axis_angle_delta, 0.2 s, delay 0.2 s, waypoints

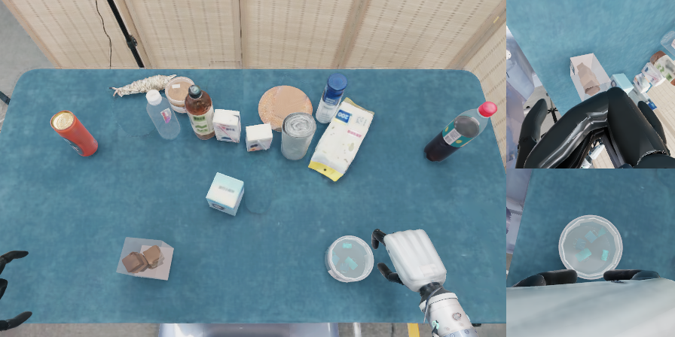R 331 -266 127, 3 40 -92, 96 23 14, 29, tips -10 97 112, -24 123 138, -27 79 86, -39 82 70, -56 79 65. L 243 406 205, 37 -54 -76, 91 5 41, 99, tips 14 73 134, 26 161 137, 30 80 88, 41 83 68, 58 79 64. Camera 235 -11 846, 36 2 -93, 4 -100 0

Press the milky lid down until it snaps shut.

right position: 0.0 -2.8 3.4; rotation: 0.45 -0.88 -0.14 7.3; gripper: 6.3; thumb: -0.2 -0.5 0.7; index: 0.0 1.0 0.2; ring: 0.0 0.0 0.0; little: 0.0 0.0 0.0
left position: 0.1 -0.1 0.0; rotation: 0.52 0.73 -0.44 0.4; gripper: 10.1; thumb: 0.0 0.0 0.0; index: 0.0 0.0 0.0; middle: 0.0 0.0 0.0
